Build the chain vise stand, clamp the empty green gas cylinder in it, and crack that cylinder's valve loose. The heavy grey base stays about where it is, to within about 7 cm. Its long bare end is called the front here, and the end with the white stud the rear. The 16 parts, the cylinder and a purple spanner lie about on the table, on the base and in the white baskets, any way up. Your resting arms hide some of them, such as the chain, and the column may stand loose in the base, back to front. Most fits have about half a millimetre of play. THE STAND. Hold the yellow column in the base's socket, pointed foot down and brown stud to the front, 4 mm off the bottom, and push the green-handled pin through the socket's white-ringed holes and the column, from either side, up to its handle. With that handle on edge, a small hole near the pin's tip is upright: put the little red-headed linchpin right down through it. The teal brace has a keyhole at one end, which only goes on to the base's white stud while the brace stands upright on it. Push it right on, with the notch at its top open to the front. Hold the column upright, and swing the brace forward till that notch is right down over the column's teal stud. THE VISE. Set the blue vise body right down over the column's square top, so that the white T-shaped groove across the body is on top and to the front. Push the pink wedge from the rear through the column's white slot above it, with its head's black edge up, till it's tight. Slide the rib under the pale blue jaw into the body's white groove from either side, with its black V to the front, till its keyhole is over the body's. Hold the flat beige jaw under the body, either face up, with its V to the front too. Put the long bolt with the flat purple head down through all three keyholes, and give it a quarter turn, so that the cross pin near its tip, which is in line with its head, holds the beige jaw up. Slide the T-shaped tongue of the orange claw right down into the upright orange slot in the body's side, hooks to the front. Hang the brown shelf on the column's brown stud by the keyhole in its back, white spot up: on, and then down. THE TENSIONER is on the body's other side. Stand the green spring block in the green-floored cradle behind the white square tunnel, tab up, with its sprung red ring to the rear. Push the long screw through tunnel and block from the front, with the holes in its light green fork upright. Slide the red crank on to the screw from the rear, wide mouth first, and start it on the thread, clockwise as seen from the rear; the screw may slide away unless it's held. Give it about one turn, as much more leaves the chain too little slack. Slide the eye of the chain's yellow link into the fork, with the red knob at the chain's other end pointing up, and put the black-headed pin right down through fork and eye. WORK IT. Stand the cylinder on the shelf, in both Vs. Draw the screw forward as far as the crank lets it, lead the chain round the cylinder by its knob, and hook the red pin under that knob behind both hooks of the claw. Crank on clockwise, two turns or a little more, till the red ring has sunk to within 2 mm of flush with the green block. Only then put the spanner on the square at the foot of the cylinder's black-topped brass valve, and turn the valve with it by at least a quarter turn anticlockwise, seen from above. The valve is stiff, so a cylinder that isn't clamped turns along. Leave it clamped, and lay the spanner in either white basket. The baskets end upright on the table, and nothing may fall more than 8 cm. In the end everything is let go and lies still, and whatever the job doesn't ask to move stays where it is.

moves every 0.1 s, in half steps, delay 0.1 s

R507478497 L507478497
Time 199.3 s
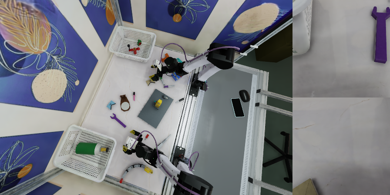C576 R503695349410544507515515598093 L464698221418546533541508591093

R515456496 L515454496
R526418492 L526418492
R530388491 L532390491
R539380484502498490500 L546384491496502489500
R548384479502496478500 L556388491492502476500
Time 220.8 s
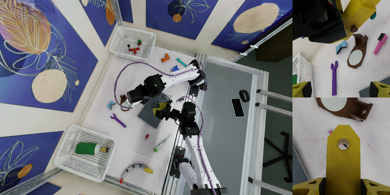C576 R482667291462592511440467573030 L511659274412528538546571553055

R482546485488512498490 L506502560496506540500
R488526486490506500490 L506498560495506542500
R490514488493502503490 L506500552496504538500
R490510488493500503490 L509502546494504536500
R492510489495498503490 L508496536497504532500
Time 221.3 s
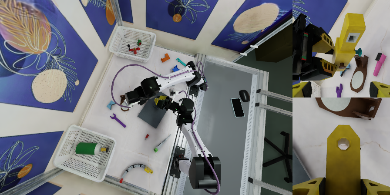C576 R481672290466593510445471578030 L512664289411512545534583545055

R492510489 L507496532499502528500
R493508491 L506498527498502524500
R495498493 L500494524499502520500
R497496495 L494486521502502514500
R498494498 L491482521504502511500
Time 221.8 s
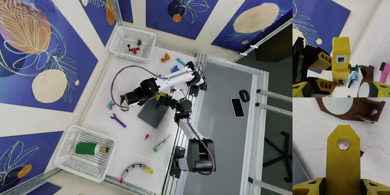C576 R480675289465593508445472579030 L513667295412501547522589540055

R500494498 L489486518505502509500
R502492500 L489492520503502509500
R502494500 L485500520501502506500
R502494500 L485500516499502506500
R502494500 L488498512
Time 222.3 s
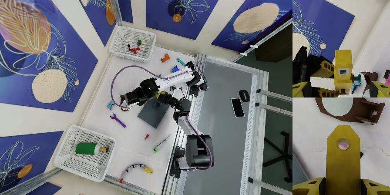C576 R479675289465593508445472579030 L512666298412496548519589541055

R502494500 L492496509
R502494500 L495498507
R502494500 L495500507
R502494500 L495500507
R502494500 L495500505
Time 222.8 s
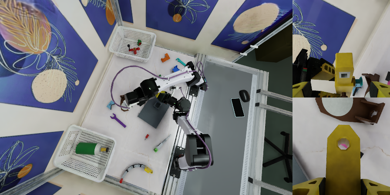C576 R479675289465593508445472579030 L511665298412496548518590541055

R502494500
R502494500
R502494500
R502494500
R502494502
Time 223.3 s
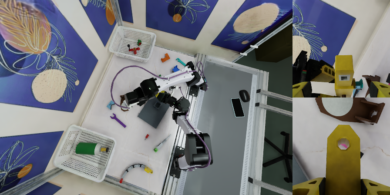C576 R479675289465593508445472579030 L511665299413495549517590541055

R502494502
R502496500
R502494500
R502496500
R502496500
R502496500
R502496502
R502496502
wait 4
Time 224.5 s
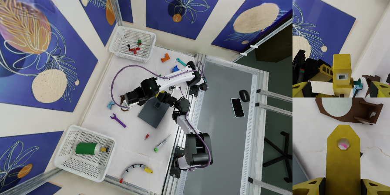C576 R479674289464593508445472579030 L511665299413495549517590541055

L487502504502498500500
L474504508
L468504511502496502500
L470500511
L484498512
L490494511
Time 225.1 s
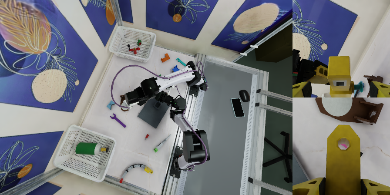C576 R479674289464593508445472579030 L505666300411494546516590541055

L490496511
L488496510
L488500510
L488502510
L490502511
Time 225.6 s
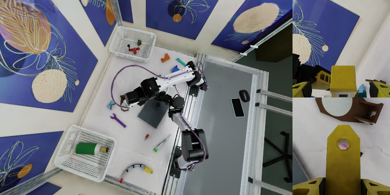C576 R480674289464593508445472579030 L502665302411493546515589543055

L494504509
L499506506
L501508504
L501508504
L501508504
L502508502
L502508502
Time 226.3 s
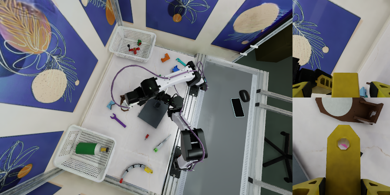C576 R480674289464593508445472579030 L501664303412493546515589544055

L502508502
L502508500
L500504500
hold
L500502500500500500460
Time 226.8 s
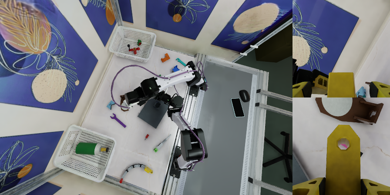C576 R480674289464593508445472579030 L501665303412494547516590542055

L500500500502500500460
L500500500502500500465
L500500500502500500479
L500500500502500500479
L500500500502500500479
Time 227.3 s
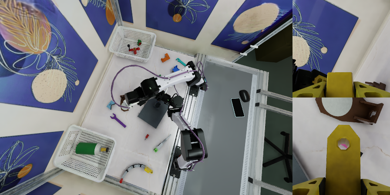C576 R480674289464593508445472579030 L501666303412494547516590542022

hold
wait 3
R500500500500500500522
R500500500500500500522
R500500500500500500519
L500490498
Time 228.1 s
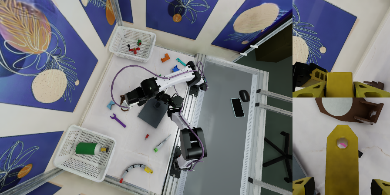C576 R480674289464593508445472579050 L501667303412494547516590541022

L501484496
L501484496
R506488499 L501484496
R511474496 L501484496
R515462496 L501486496
R515448496 L500486498
R517448493 L500486498
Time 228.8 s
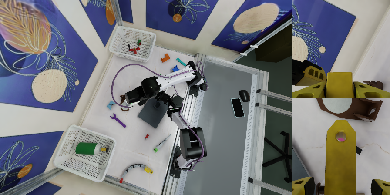C576 R481671290465593508445472579050 L501668303412494547516590540022

R522454491 L500486498
R517474493 L500486498
R513498494501502494500 L500486498
R507518495504502490500 L500488498
R503520494503502492500 L500494498
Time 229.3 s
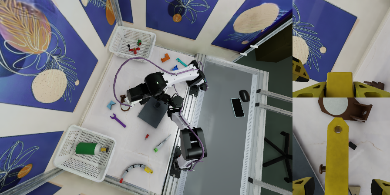C576 R483661290462592507445472578050 L501666303412494547516590541022

R495520491
R495532491503502492500
R495530493501502494500
R495522495
R496510497
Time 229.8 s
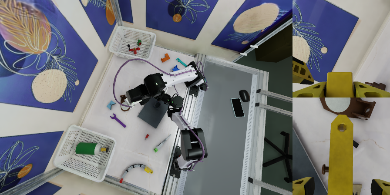C576 R484663289464593507444472578050 L501666303412493547516589542022

R496506497
R496506497
R496506497
R496504497
R496504497
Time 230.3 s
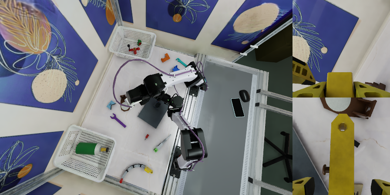C576 R484663289465593508445473579050 L501665303412493547516589542022

R496500497
R496500497
R496496497
R496496499
R498494500
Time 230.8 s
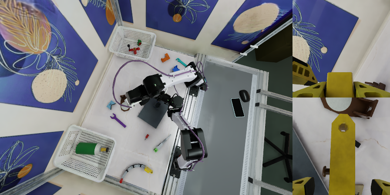C576 R484664289465593508445473579050 L501666303412493547516589542022

R498494500
R500496500
R500496500
R500496500
hold
R502496500
R511488510508500501519
R517482517514500500519
R531468531524500502511
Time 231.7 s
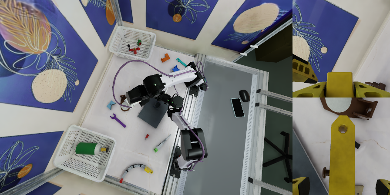C576 R483664289465593508445472579064 L501666303412493547516589542022

R541456545534500504500
R548436556539500508500
R551414563542498513500
R550390567543498521500 L502490500499506494490
R549380571542498525500 L506480499498514488490
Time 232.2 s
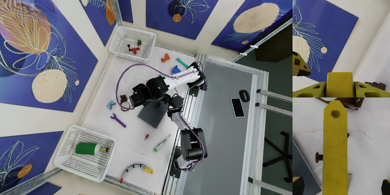C576 R487660292461589522445458573069 L501666303412493547516589542022

R543406562536500518500 L504480499498514488490
R543410562534502518500 L505476497497516483490
R545412562534502518500 L505488495493518479490
R550404565536500518500 L509500493488522476490
R558392568531500521500 L510504489486522473490
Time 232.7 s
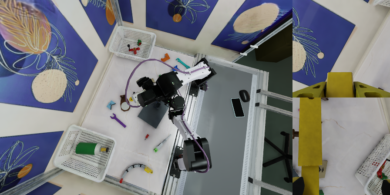C576 R492646298451579535451441564069 L502659302416499555526587542022

R564388569529500523500 L512508490486524471490
R567392572527500521500 L514514488485524469490
R551416557522500516500 L512520490486518475490
R554424553518500515500 L512522490486518475490
R560430552514498512500 L514522488486518475490
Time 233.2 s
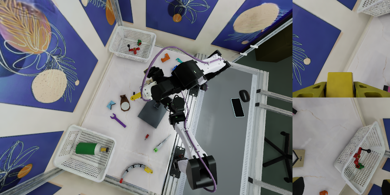C576 R500630306441569542458429557069 L504656300425511566543583535022

R570424554512498514500 L513516484486520473490
R557428546510498516500 L510508485489514478490
R564426545501498520500 L512504486490516476490
R569430540496494522500 L514504486488520474490
R565432535492494523500 L512498486490520474490
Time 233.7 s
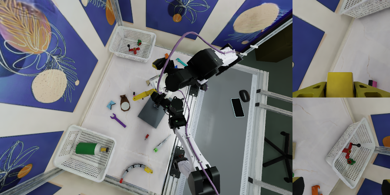C576 R510621312435564541462426556069 L506658298436525572557579524022

R563426522481490531500 L514482486493526470490
R557428509472488534500 L518470489495530467490
R556444493464484533500 L524462492496534463490
R552448482460480532500 L528460492496538461490
R553464470455478527500 L532464491497540459490
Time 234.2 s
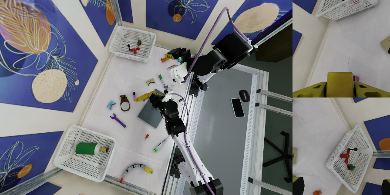C576 R522610314423558528469429563069 L507657294454539580573567509022

R555472462451478524500 L536472488495540457490
R560492455448476518500 L539476484495540457490
R563508449449476512500 L541478482495540459490
R549506461458484509500 L537478486495532467490
R545516463463488504500 L536480488497528471490
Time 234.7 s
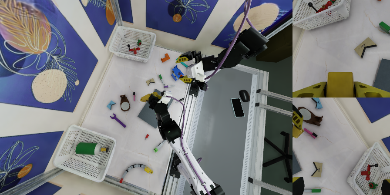C576 R534611307417556501462443573069 L509654291482549585587548491022

R540528464466490498500 L534484489495528471490
R549544463467490493500 L531488487493528470490
R536526478472494495500 L522490491494520477490
R535526481475498494500 L524500492491522478490
R535538483479500493500 L526514492490526476490
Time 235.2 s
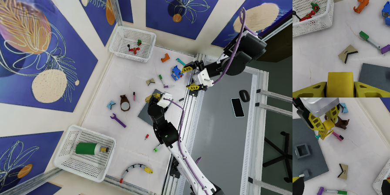C576 R543620300421560486453455576069 L513650289500550586591536480022

R544556479482498487500 L524516490488528472490
R534540489485500491500 L520512491489522478490
R531542495487504492500 L524510490489524478490
R533552499491506490500 L526510488490526476490
R538568500496506487500 L524510488490530472490
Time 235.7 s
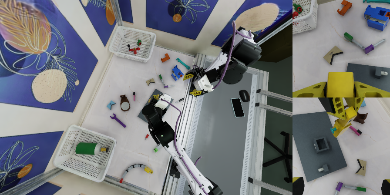C576 R550631295428566480446464576069 L515651287514553584592525469022

R525548506497508493500 L522514489490524476490
R522550512503512496500 L526514488490526474490
R522556516506514499500 L531512485490526472490
R526572516508512499500 L529508484491528470490
R517552523508514501500 L525510486492524472490
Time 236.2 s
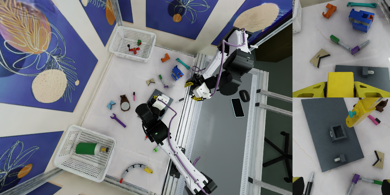C576 R557645291434572481442467574069 L516651286529553580590515458022

R509550520507516509500 L525518486492522474490
R506550513506516515500 L527526486494518477490
R507570507507516517500 L524530488494518477490
R499544506501516516500 L522524491493514479490
R489538492494518525500 L520524491493512479490
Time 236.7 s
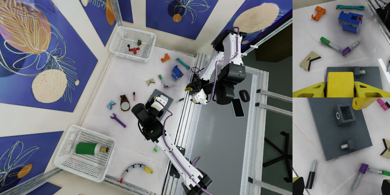C576 R562661291434574489443460571069 L517653285538551577586509451022

R485542479489518533500 L520520491493508481490
R486560471488516537500 L518516491493508483490
R483536479489516531500 L518516491491506482490
R479524468476516535500 L518516491491506482490
R476518460470516538500 L515514492492506485490
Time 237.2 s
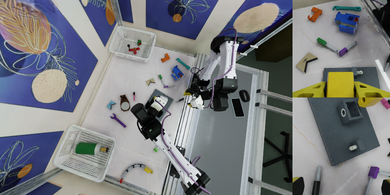C576 R563674287426566492451454574069 L518654284542550576586507449022

R479516470474514534500 L511510494494504489490
R479512468470514534500 L507502495497502493490
R479504468466514533500 L503494496
R482498477471510530500 L500494498
R481498479471512528500 L498494500
